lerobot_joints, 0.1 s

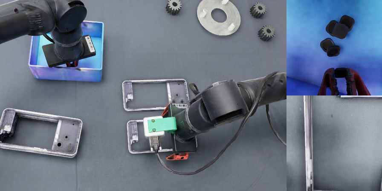R joints 11 166 -62 -33 -86 13, 282 10 34, -3 20 -98, 100 -1 -3, 93. L joints -21 148 -93 17 78 -73, 475 235 23, -1 0 -100, 28 -96 0, 9. Camera 163 197 696, 31 -19 -93, -9 -98 17
{"right_j1.pos": 10.8, "right_j2.pos": 165.6, "right_j3.pos": -61.9, "right_j4.pos": -32.5, "right_j5.pos": -86.0, "right_j6.pos": 13.0, "right_grip.pos": 99, "left_j1.pos": -21.5, "left_j2.pos": 147.8, "left_j3.pos": -93.4, "left_j4.pos": 17.4, "left_j5.pos": 77.8, "left_j6.pos": -73.0, "left_grip.pos": 9}

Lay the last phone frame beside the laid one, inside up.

{"right_j1.pos": 16.5, "right_j2.pos": 159.2, "right_j3.pos": -56.8, "right_j4.pos": -28.1, "right_j5.pos": -85.2, "right_j6.pos": 12.6, "right_grip.pos": 100, "left_j1.pos": -28.2, "left_j2.pos": 146.1, "left_j3.pos": -87.1, "left_j4.pos": 13.2, "left_j5.pos": 81.7, "left_j6.pos": -70.7, "left_grip.pos": 0}
